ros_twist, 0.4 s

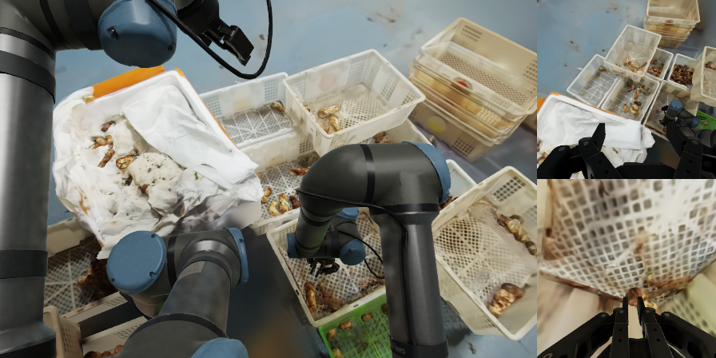R 357 -31 83, -42 -4 -91, 1 -100 5, 16. L 378 291 857, 48 0 -88, -2 -100 -1, 88. Camera 0 -84 1250, 42 31 -85, 59 -80 0

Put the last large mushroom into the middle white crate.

right_twist: {linear: {x: -0.002, y: -0.003, z: 0.001}, angular: {x: -0.02, y: 0.02, z: 0.02}}
right_gripper: {position: 0.042}
left_twist: {linear: {x: 0.000, y: 0.000, z: 0.000}, angular: {x: 0.00, y: 0.00, z: 0.00}}
left_gripper: {position: 0.088}
